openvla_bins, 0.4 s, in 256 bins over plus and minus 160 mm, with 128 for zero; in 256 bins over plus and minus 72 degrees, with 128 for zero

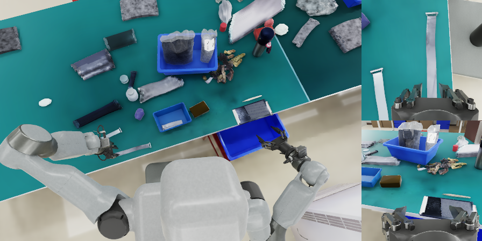R 419 54 1162, -41 -52 75, 87 -48 14, 89. L -352 174 1291, 22 23 95, 28 92 -28, 37. Camera 1326, -1 -29 -96

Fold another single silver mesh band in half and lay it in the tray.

128 128 128 128 128 128 255 114 137 129 128 128 129 110
